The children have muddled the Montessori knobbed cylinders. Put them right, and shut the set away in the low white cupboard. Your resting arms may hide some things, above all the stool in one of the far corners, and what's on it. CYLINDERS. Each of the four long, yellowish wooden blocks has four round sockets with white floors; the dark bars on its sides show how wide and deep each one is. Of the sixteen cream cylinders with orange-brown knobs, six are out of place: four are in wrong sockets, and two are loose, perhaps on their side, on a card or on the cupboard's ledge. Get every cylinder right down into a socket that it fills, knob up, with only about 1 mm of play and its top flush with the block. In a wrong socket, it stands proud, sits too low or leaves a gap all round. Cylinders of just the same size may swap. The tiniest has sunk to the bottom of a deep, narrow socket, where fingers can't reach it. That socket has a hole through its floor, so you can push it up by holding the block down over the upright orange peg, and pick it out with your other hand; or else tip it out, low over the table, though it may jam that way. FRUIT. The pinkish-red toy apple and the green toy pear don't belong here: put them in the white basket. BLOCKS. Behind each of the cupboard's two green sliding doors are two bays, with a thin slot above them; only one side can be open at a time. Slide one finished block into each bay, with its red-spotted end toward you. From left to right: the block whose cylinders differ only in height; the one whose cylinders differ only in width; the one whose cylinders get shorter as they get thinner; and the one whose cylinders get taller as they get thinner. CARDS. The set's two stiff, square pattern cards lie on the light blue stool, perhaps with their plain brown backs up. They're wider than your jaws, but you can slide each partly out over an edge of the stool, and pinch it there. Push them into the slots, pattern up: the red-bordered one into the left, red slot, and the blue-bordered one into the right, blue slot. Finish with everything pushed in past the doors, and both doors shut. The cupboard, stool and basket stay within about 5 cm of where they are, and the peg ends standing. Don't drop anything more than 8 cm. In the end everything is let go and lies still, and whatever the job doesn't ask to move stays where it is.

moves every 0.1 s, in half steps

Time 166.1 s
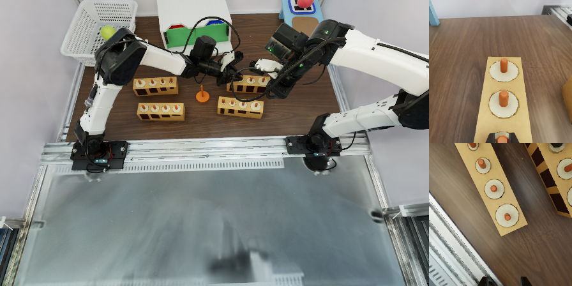C567 R543648358478597513555501583024 L524673396592538498499498400009

R503440503504502505500 L499502498498500501516
R503434503504502505500 L499502498498500501514
R520426520504514505500 L503466500
R536426537503526503500 L503442500
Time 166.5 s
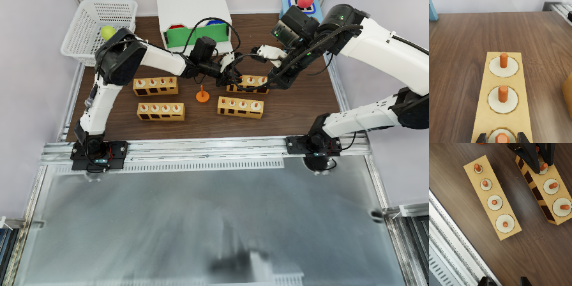C567 R542636361472594518558501582024 L524674396592540498499497400023

R549440561503536503511 L503428500
R551458570504540505511 L501412502
R542490551500530500508 L504410502
R538502552500528500507 L509410505506500492500
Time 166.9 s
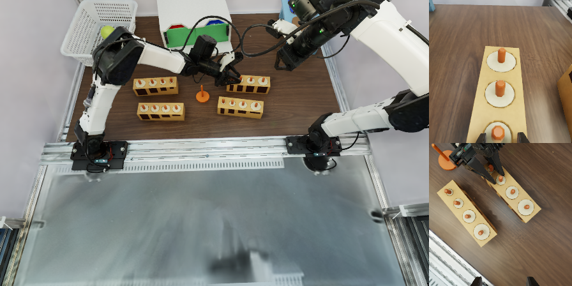C567 R548628371473592527573501568034 L522674395590544497500494400023

R533502561504528502507 L512410508508500488500
R532500567505530503505 L515410508511500485500
R530496579509530505509 L516410510510502484500
R528494583511528507508 L516410510511502483500
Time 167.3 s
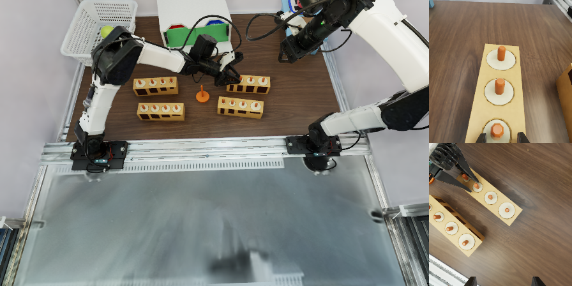C567 R554629381477592532584502554045 L522674395589546497500492400023

R530494589514530507506 L516410510511502483500
R532492594514528507509 L516412510511502483500
R530492595515526506509 L515420508511502483500
R530490598516526507506 L512444505510502487500
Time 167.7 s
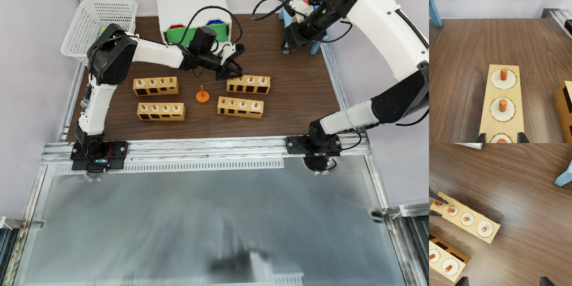C567 R560630394481590539592502540056 L523664396591541499500497400023

R520490574514518504500 L506480500505502493500
R522490573514516504509 L503508497
R526488578515516506508 L502516496
R535488591517520504506 L500516497
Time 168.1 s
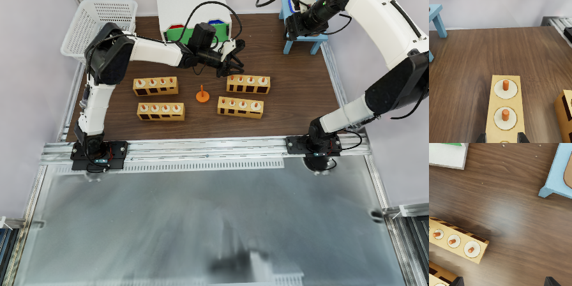C567 R564629405484588545595502530063 L524660396592539500500499400023

R526492575514516504500 L500518497
R522490576514512504509 L499518496
R524488579515512503509 L500520497
R533486592517516504506 L499520498
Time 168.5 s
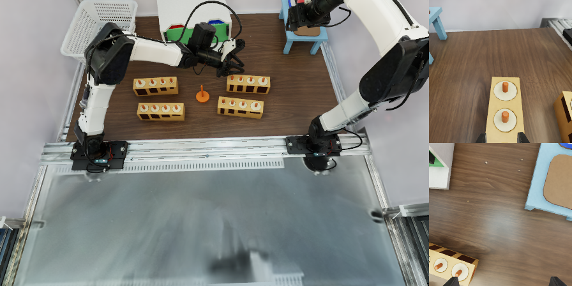C567 R568629416487586550597502523071 L524660396593538499499499400023

R526490575515512503500 L499520498
R525490573514512501508 L499520498
R527488576515512503508 L499518498
R535484591517514501506 L499512498
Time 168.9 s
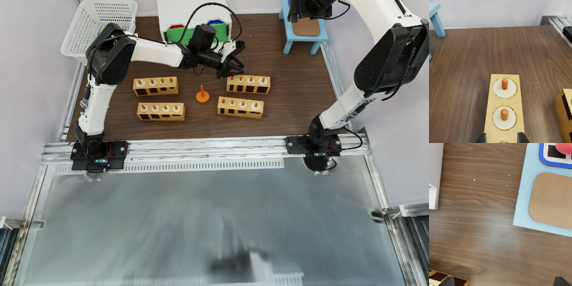C567 R572629425489584553598502517078 L524662396592539499499498400023

R529490575514510501500 L499506498
R528490573514510501509
R527488576515510503509
R535484591517512501506
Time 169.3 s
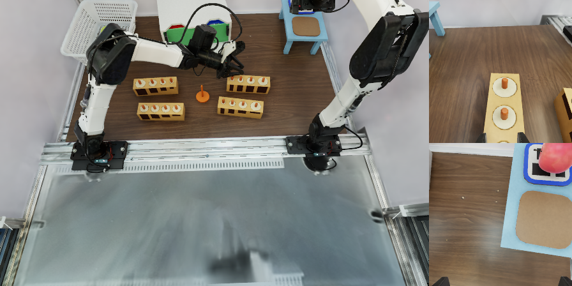C567 R576629435492581557599502512087 L524662396592539499499498400023

R530488574514510501500
R529490575514508501500
R532488575516508500500
R537482591518510500500
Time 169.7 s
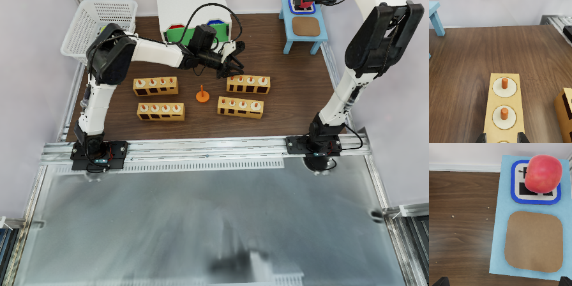C567 R581629448495578562600502506087 L524662396592539499499498400023

R530488574516508500500
R529490572514508501500
R530490574514508501500
R539482590517508501500
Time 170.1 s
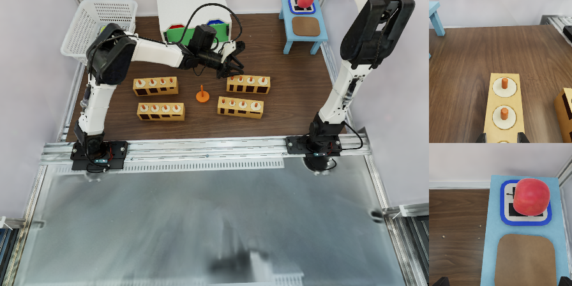C567 R586629459497575566600501503087 L524662396592539499499498400023

R534488571514508501500
R532494570513508500500
R531494571513506500500
R535486588516508500500
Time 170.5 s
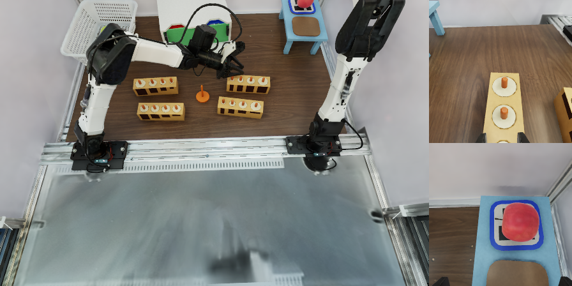C567 R590628471499571570600501500087 L524662396592539499499498400023

R532492570513506500500
R532516557511506501500
R526534543510506499500
R524532550514504498500
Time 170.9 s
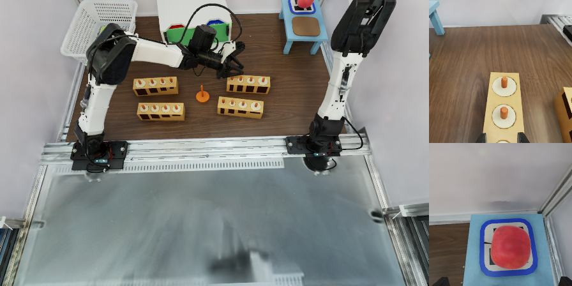C567 R594629479501567574600501497087 L524663396592539499499498400023

R524538553514504498500
R521538540510504499500
R515540527507504499500
R510534515507502499500
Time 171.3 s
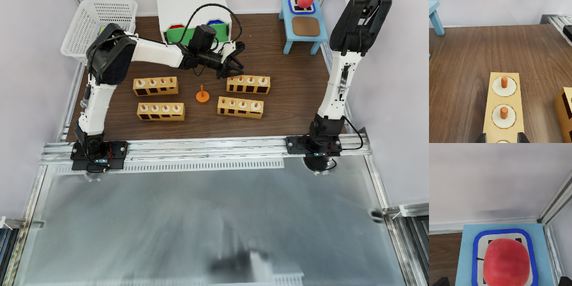C567 R596635485502564576600501496087 L524663396592539499499498400023

R507530512508502501500
R508524509508502501500
R508508509510502499500
R506498508513502500500
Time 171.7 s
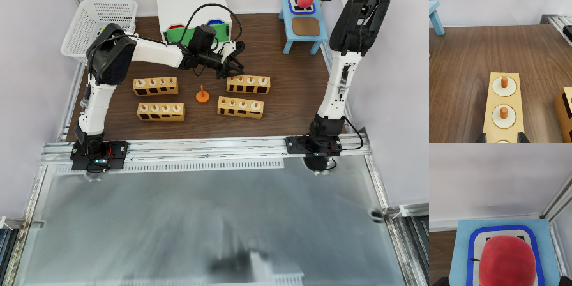C567 R596641486502565576600501496087 L524663396592539499499498400023

R508498506513502500500
R508500504511502501500
R508486501510502499500
R507472502513502500500
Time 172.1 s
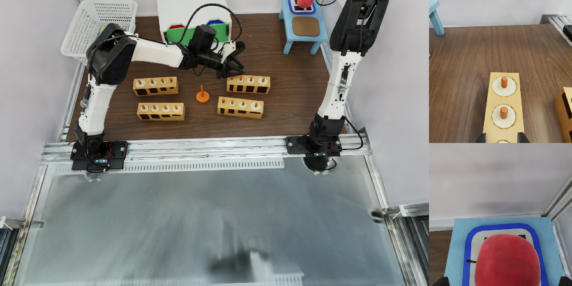C567 R597645486502564577600501496087 L524663396592539499499498400023

R506468500513502500500
R507472499510502499500
R505472496508502501500
R506468498508502501500
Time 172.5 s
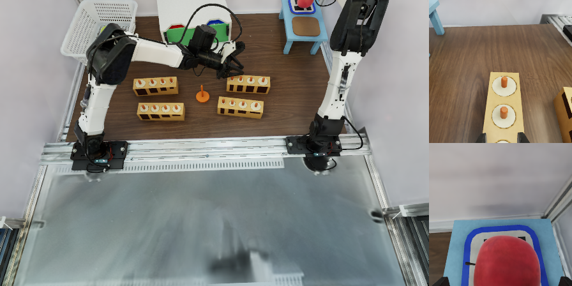C567 R597645486502563578600501496087 L524663396592539499499498400023

R505468496507502499500
R503476497
R502490499
R502506499
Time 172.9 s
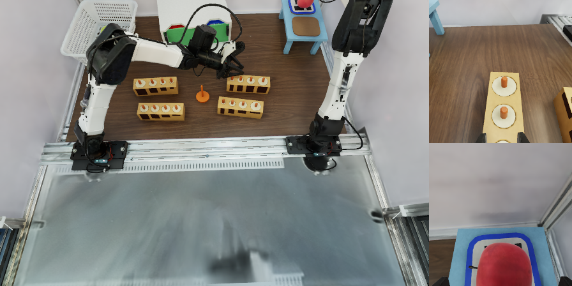C567 R597639486503559581600501496087 L524663396592539499499498400023

R502516499
R500516500
R502516499
R502516499
R500514500
R500514500
R500514500
R500514500
R500514500
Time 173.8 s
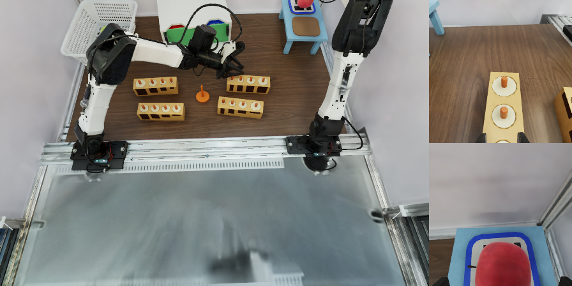C567 R598640486503559580600501495087 L524663396592539499499498400023

R498512501
R498512501
R498510501
R498508501
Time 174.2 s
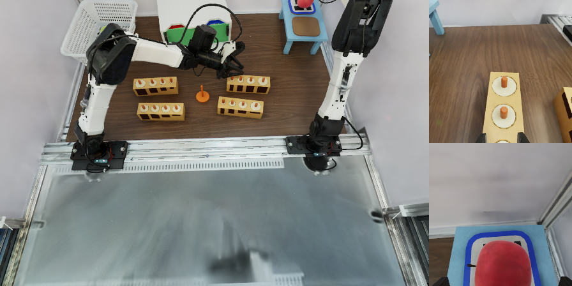C567 R598641486503560580600501495087 L524663396592539499499498400023

R498506501
hold
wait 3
R498518510
R500536518
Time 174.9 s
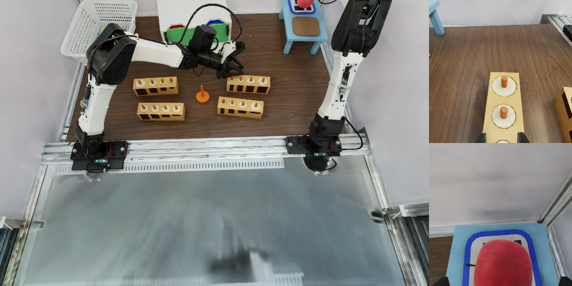C567 R598642486503561579600501495087 L524663396592539499499498400023

R500536518
R498540520
R498528520
R498522520508500501500
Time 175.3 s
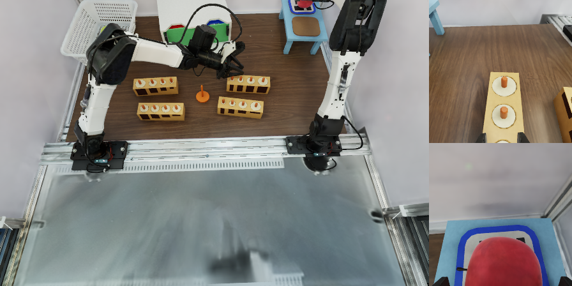C567 R598649488503562578600501495087 L524663396592539499499498400023

R499518517507500499500
R499520514
R499514514
R499512514
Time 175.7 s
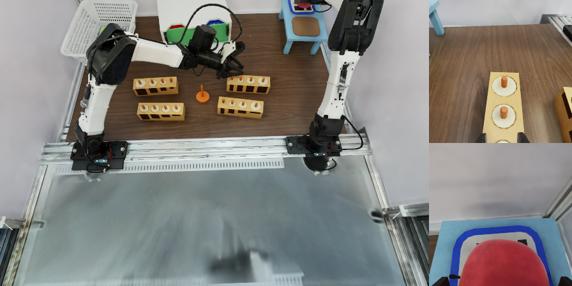C567 R598653490503562578600501495087 L524663396592539499499498400023

R497514513
R498516510
R498516510
R499510508
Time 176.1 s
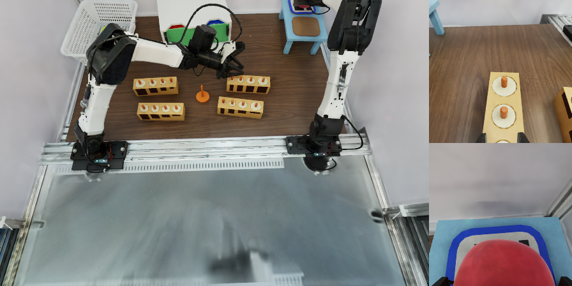C567 R598655490504562579600501495087 L524663396592539499499498400023

R499504508
R498498507
R497496505
R497496505
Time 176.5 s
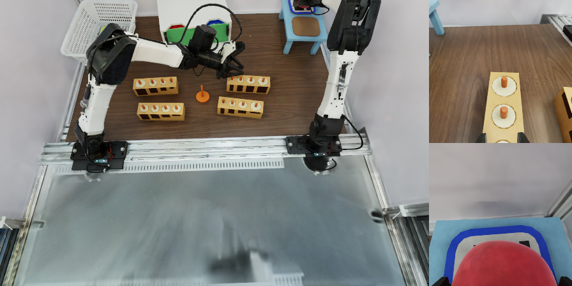C567 R598656491504561579600501495087 L524663396592539499499498400023

R498498504
R500498503
hold
hold
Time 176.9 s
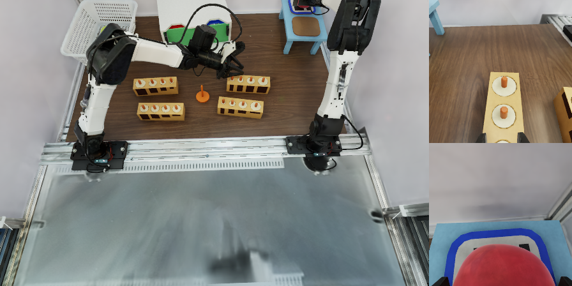C567 R598656491504560580600501495087 L524663396592539499499498400023

hold
R500502500498500501460
R502502499498500501460
R502502499498500501460
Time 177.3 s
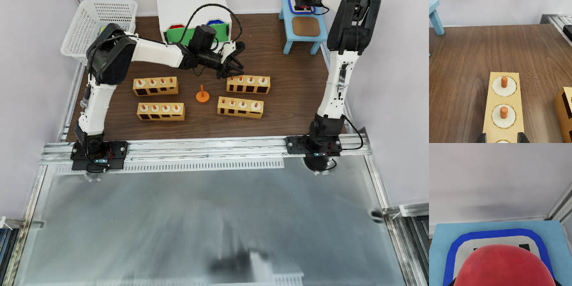C567 R598656491504560580600501495064 L524663396592539499499498400023

R499500498500500500460
R497500500500500500460
R499500498500500500460
R502474499
R502446499
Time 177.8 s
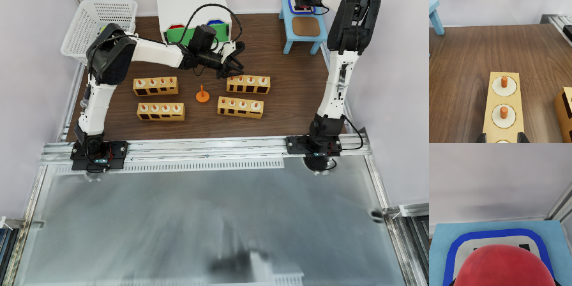C567 R598655491504560580600501495064 L524663396592539499499498400023

R499424498
R498404501
R498422501
R500454497
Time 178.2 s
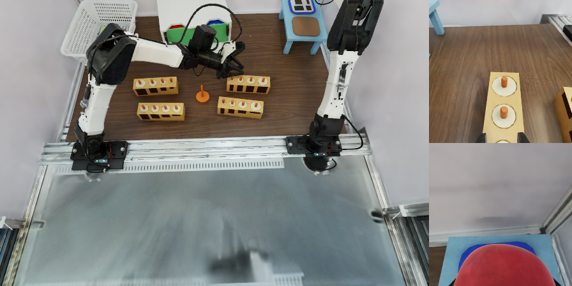C567 R598645492504559581600501495064 L524663396592539499499498400023

R499484493
R499492493
R500486497
R500482500
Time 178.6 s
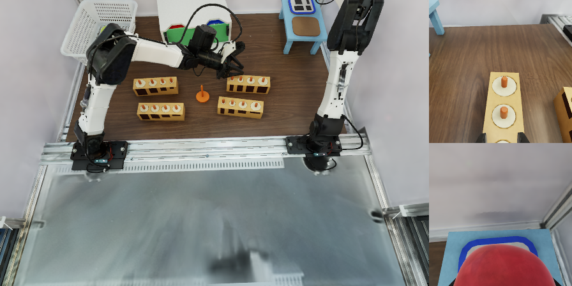C567 R598646491504562579600501495064 L524663396592539499499498400023

R500480503
R500482503
R500488503
R501492502
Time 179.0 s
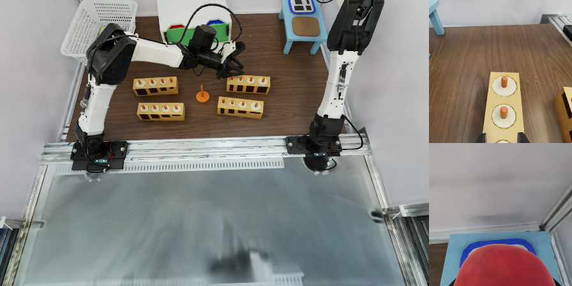C567 R598644491504561579600501495064 L524663396592539499499498400023

R501492502
R500496500
hold
hold
R476496484500494500490 L475494492500498500500
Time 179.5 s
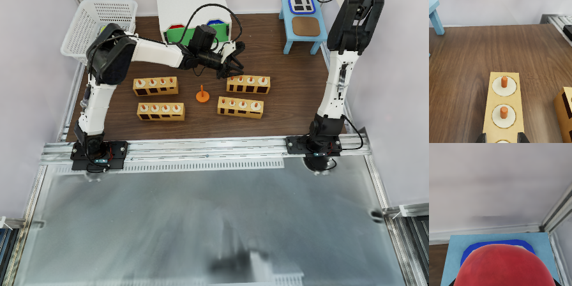C567 R598644491504560580600501495064 L524663396592539499499498400023

R450494469500490500490 L449488483500496500500
R445496463500490500490 L446484482
R424478456504486502490 L441456489505494493500
R419454456511484501490 L439438496508492488500
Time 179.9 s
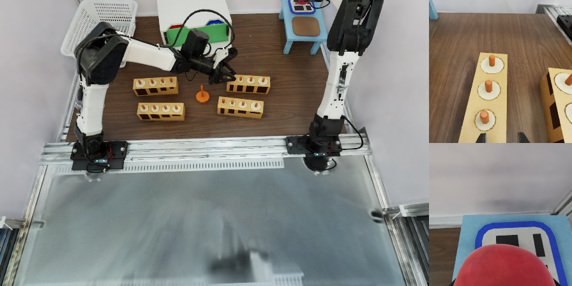C567 R591649486500565576600501499064 L515665391590543498501494400023

R415448451513484500490 L426444489508492491500
R435454463511488501490 L444454495508494491500
R434460464511486501490 L446456495508494491500
R435470460508486501490 L441460492506492492500
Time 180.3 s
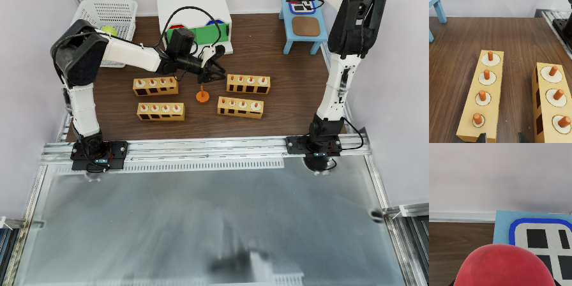C567 R580644480495562578600501506064 L505660388591542502504496400023

R425482448506484500490 L423468483503492495500
R436478457506486500490 L441466492505492493500
R430470457507484502490 L444460495506492492500
R430470457510484502490 L441464492506492492500
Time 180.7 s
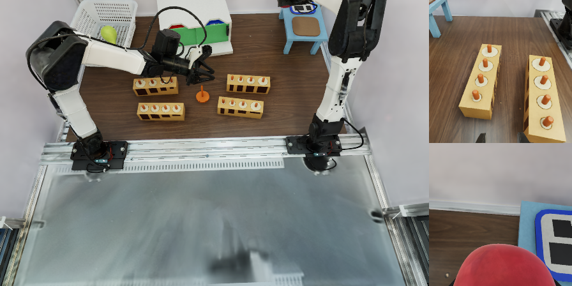C567 R570644474489563577599501513063 L494657385591541505508496400023

R424478446507482502490 L425472482505490496500
R436480457507486502490 L441472489505492496500
R431478456507484502490 L443468491505492496500
R431480456507484502490 L439474489503490497500
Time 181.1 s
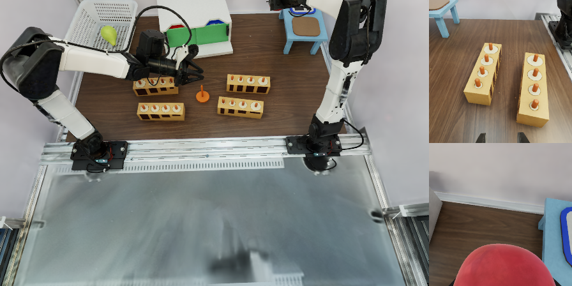C567 R560643468483562577598501520063 L485652382592539510512498401023

R425486445504482502490 L421486480500488500500
R436484455504484502490 L437490485498490501500
R436482455505484503490 L440488485500490500500
R436484452505484503490 L439492486498488501500
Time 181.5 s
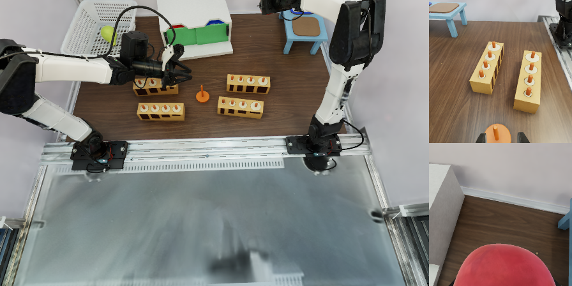C567 R550642462477562575596501528063 L474648379591537515517500401023

R424490444504480502490 L422498479495486504500
R435488453504484502490 L439496486495488504500
R433488454504482502490 L453496490497490503500
R437490453504482502490 L462508492493492504500
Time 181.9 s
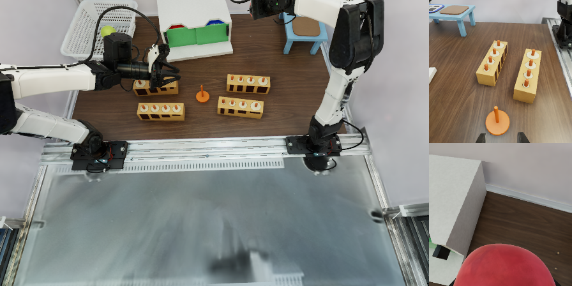C567 R539642456471562573593501536063 L465644376591536521522501402023

R428492443503480503490 L458516491491492505500
R440492451504484502490 L466512494493492504500
R435490450504482502490 L481508495494496502500
R436492452505482503490 L493512498494498502500
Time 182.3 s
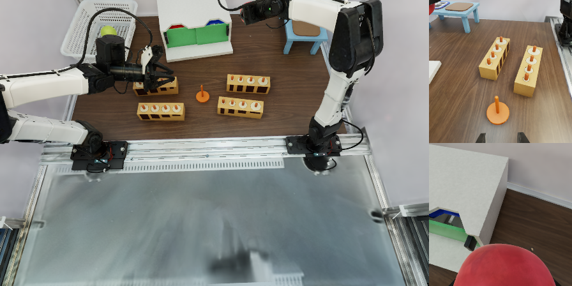C567 R529642450465562570590501544063 L461644375590537523525500403023

R428494445503480503490 L496516501493500504500
R442496452503482503490 L496516501493500504500
R439500452503482503490 L497514503494500502500
R440510451503482503490 L498512501
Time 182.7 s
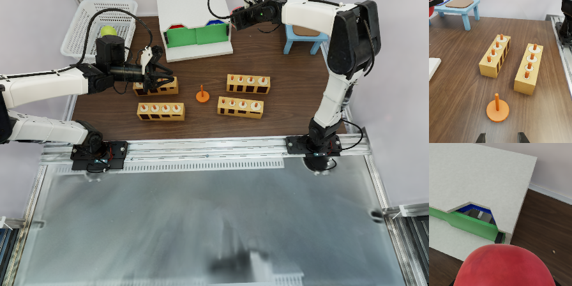C567 R520643444459562568586501551063 L461645375590538524526500403023

R428516443503480503490 L500510500
R440512451503482503490 L502508499
R442518452503482503490 L500504497
R447528458503484503490
